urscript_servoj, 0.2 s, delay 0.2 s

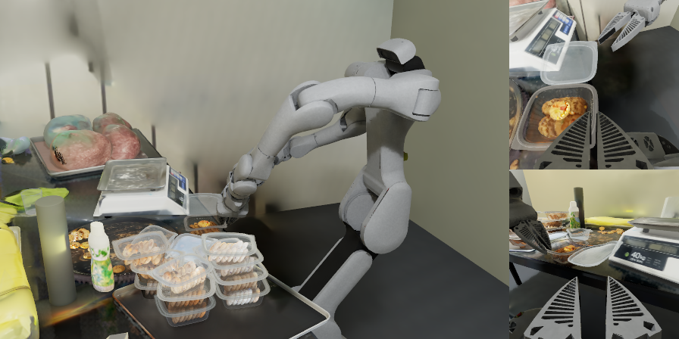R joints -123 -36 28 -83 33 15 55, 155 -418 52, 80 50 -34, 53 -85 0, 48. L joints -15 2 148 -82 -87 -12 -13, 222 -200 48, 4 -67 -74, -99 10 -14, 9. Base. Camera 581 1455 859, -25 -90 -34, -96 27 0
servoj([-2.1535, -0.6361, 0.4807, -1.4404, 0.5729, 0.2543, 0.9667]) # right
rq_move(154) # right
servoj([-0.2649, 0.0284, 2.5887, -1.4279, -1.5197, -0.2055, -0.2353]) # left
rq_move(237) # left
set_base([0.000, 0.000, 0.0000])

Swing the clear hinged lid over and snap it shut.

servoj([-2.0495, -0.6359, 0.3825, -1.4334, 0.5228, 0.2198, 0.9012]) # right
rq_move(178) # right
rq_move(244) # left
set_base([0.000, 0.000, 0.0004])
